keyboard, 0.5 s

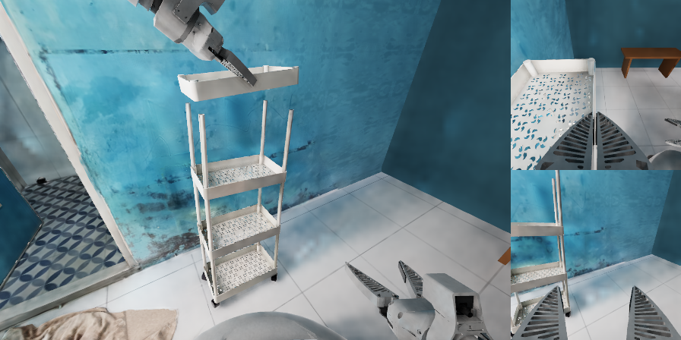R 276 454 298, -3 38 93, 100 1 3, 118. L -14 78 585, 69 64 34, 46 -2 -89, 3. Base. Camera 989, -1 52 85, 100 2 0

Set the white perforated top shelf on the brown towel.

L> a123 r38 s31 i11 q5 l19 x3
